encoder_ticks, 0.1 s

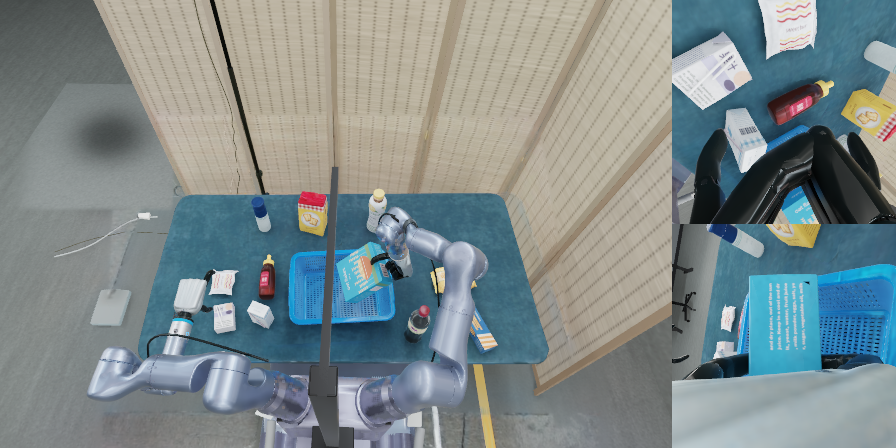R joints 90 -59 29 -78 107 76 -45, 411 -126 234, 33 72 -61, 19 -69 -70, 51, tips -13 90 123, -27 132 142, -29 79 91, -40 82 72, -55 80 61. L joints -5 -66 -2 -91 88 86 5, 325 407 180, 43 -43 -79, 87 -4 50, 102, tips 21 69 138, 32 158 137, 32 78 86, 43 81 68, 57 78 58. Camera -175 -21 1325, 56 3 -83, 3 -100 -1
3071,1381,2376,1162,3268,2914,1530,51,-13,90,123,-27,132,142,-29,79,91,-40,82,72,-55,80,61,1987,1295,2021,1017,3044,3025,2101,102,21,69,138,32,158,137,32,78,86,43,81,68,57,78,58

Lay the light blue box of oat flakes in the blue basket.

3047,1325,2388,1201,3286,2873,1535,0,-14,89,123,-27,132,142,-29,79,91,-40,82,72,-55,80,61,1987,1295,2021,1017,3044,3025,2101,102,21,69,138,32,158,137,32,78,86,43,81,68,57,78,58
